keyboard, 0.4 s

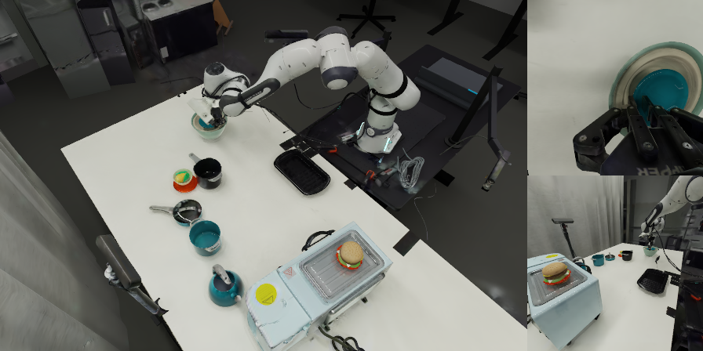R -222 1131 1191, -12 98 16, -66 -20 72, 17. Camera 1219, 0 79 62, 100 0 0

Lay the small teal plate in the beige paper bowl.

> a1 r1 z15
